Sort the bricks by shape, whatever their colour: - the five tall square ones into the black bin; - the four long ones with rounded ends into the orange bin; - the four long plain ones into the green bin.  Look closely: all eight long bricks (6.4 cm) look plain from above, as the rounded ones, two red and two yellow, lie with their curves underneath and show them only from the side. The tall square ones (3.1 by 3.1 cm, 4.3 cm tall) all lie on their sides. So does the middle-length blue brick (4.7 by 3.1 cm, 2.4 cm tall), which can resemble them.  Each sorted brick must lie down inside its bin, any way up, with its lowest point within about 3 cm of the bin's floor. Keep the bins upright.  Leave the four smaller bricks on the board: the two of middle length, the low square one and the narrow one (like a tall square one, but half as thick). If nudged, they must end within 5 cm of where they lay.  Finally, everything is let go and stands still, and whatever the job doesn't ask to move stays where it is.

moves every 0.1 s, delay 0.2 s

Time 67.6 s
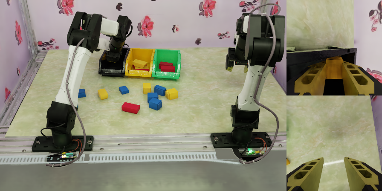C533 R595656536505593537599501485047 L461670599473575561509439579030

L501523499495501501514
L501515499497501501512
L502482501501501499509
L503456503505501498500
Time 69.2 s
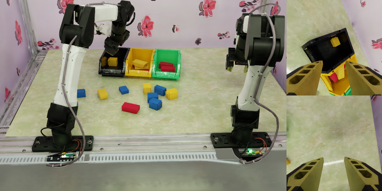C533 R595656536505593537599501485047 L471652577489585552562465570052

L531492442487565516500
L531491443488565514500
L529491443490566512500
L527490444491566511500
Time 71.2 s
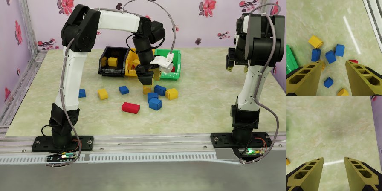C533 R595656536505593537599501485047 L511663516528595489452504413052

L503508484494506498500
L503503485494504498500
L503501484494504497500
L503500484494503498500
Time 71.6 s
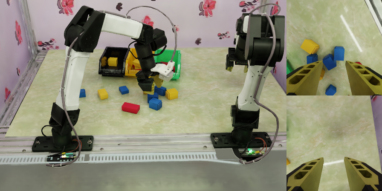C533 R595656536505593537599501485047 L512667516527595488447504415052

L502500484494503498500
L502500484494503498500
L501500485494503498500
L501499489496502499500
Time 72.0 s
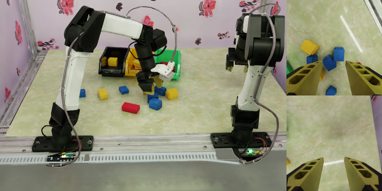C533 R595656536505593537599501485047 L512667515528595486446503416052

L500497493
L499498496
L498498498
L497498499
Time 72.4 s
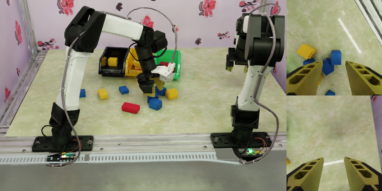C533 R595656536505593537599501485047 L513668512529594482445502417052

L497498499
L498498500
L499498501
L500498501
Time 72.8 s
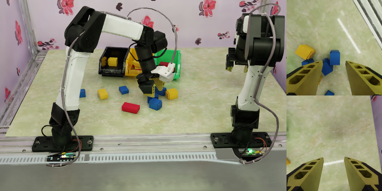C533 R595656536505593537599501485047 L512668511528594481445500417052

L500498502
L500498502
L500498502
L500498502
L500498502
L500498502
L500498502
L500498502
L500498501
L499502504503498502500
L498506506505496505500
L504516503506498506500
L510525499507500506500
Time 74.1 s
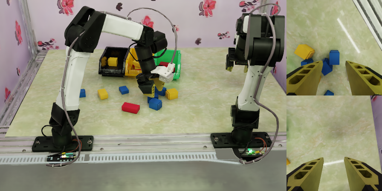C533 R595656536505593537599501485047 L512668512527595482445500417052

L511533497505500505500
L507541499503499504500
L501539502501497505500
L498533503500497505500
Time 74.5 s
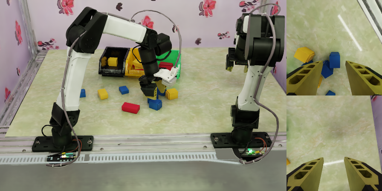C533 R595656536505593537599501485047 L514671510524596486442503418052

L500523503501497503500
L500519503500498503500
L500518502500498503500
L500517502500498503500
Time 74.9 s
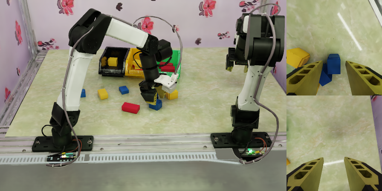C533 R595656536505593537599501485047 L514675510522596486443502418052

L500517502500498503500
L500517502500498503500
L500515501500498503500
L500509500
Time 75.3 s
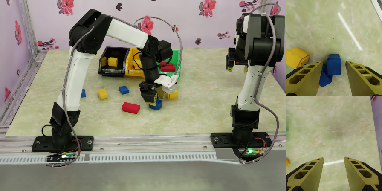C533 R595656536505593537599501485047 L514678510521597486443501418052

L500504500500499500467
L500501500500499500467
L499501500500500500483
L499501500500500500490
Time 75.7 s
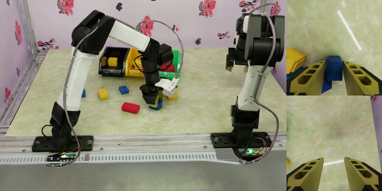C533 R595656536505593537599501485047 L514680510520597487444500417031

L500487500501500499490
L501473501501500498490
L497457499
L494440497500501499490
L491426503501501495490
L488419508502501492490
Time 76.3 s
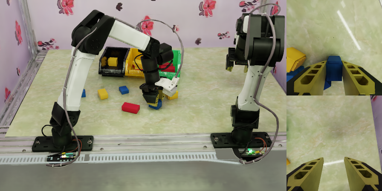C533 R595656536505593537599501485047 L514676510519597486445499417031

L484425516503500489490
L482432525504498487490
L484440540509496484490
L487444552513496481490
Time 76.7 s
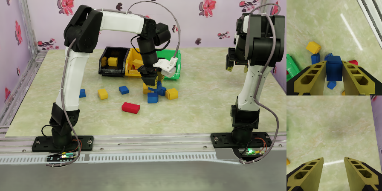C533 R595656536505593537599501485047 L510656519528596493449509414031

L481455561516495481490
L477464567518494480490
L474475574520494482490
L473484578521494483490
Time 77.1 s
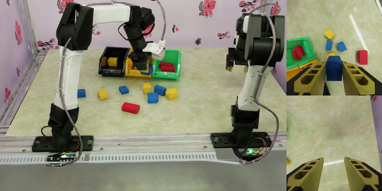C533 R595656536505593537599501485047 L501650538538592507462523410031

L472478583524494485490
L471472588527494487490
L469477588525494490490
L468478588525493491490
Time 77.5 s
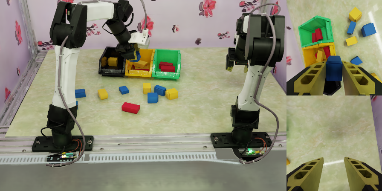C533 R595656536505593537599501485047 L489649559544586527476540411031

L471482581522494492490
L473487573520495493490
L486497554515499495490
L495505537511502496490
